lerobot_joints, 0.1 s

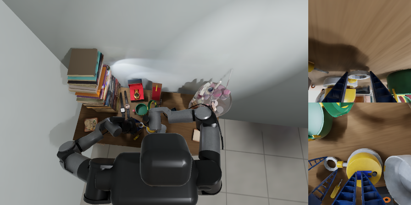R joints -76 -29 87 -99 -64 70 19, 282 20 67, 5 9 -99, -27 -96 -10, 7. L joints -22 54 -52 -104 65 39 -55, 301 102 18, 17 -54 -83, 95 31 -1, 39. Camera 70 10 1239, 32 -1 -95, 1 -100 1
{"right_j1.pos": -75.6, "right_j2.pos": -29.0, "right_j3.pos": 87.2, "right_j4.pos": -98.7, "right_j5.pos": -63.6, "right_j6.pos": 69.6, "right_j7.pos": 18.6, "right_grip.pos": 7, "left_j1.pos": -21.9, "left_j2.pos": 53.9, "left_j3.pos": -51.5, "left_j4.pos": -104.1, "left_j5.pos": 65.0, "left_j6.pos": 38.5, "left_j7.pos": -55.1, "left_grip.pos": 38}

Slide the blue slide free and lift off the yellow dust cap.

{"right_j1.pos": -76.1, "right_j2.pos": -28.0, "right_j3.pos": 87.0, "right_j4.pos": -96.8, "right_j5.pos": -65.5, "right_j6.pos": 70.3, "right_j7.pos": 16.8, "right_grip.pos": 0, "left_j1.pos": -21.9, "left_j2.pos": 54.0, "left_j3.pos": -51.6, "left_j4.pos": -103.9, "left_j5.pos": 65.0, "left_j6.pos": 38.5, "left_j7.pos": -55.1, "left_grip.pos": 26}
